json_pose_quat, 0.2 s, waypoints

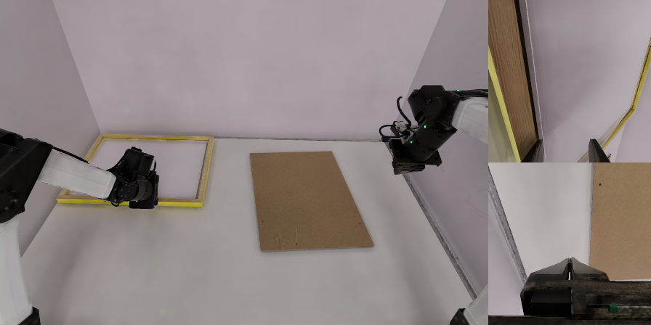R 396 -389 185, 32 0 -95, 0 100 0, 0. L 444 273 46, 69 -1 -72, 72 -1 69, 39. Camera -168 3 688, 76 0 -65, 1 -100 1
{"right": {"position": [0.396, -0.389, 0.185], "rotation": [0.163, -0.001, 0.987, 0.000], "gripper": 0.000}, "left": {"position": [0.444, 0.273, 0.046], "rotation": [0.265, 0.660, 0.653, 0.260], "gripper": 0.039}}

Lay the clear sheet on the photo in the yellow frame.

{"left": {"position": [0.426, 0.271, 0.061], "rotation": [0.272, 0.660, 0.647, 0.268], "gripper": 0.040}}
